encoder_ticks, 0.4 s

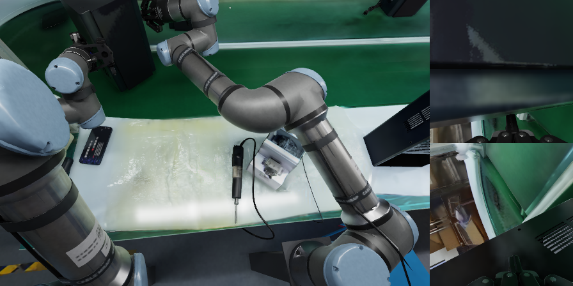R joints -62 -161 -30 -17 121 94, 909 166 214, 42 82 -40, -47 -18 -86, 1. L joints -78 -121 -110 24 88 86, 764 338 199, 88 13 -45, -43 -16 -89, 0. Camera 77 0 753, 44 -10 -89, -11 -99 5
1346,217,1702,1858,3428,3116,1,1155,672,797,2322,3044,3025,0

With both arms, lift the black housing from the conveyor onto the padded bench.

1363,307,1538,1950,3390,3142,0,1166,700,775,2319,2989,3047,0
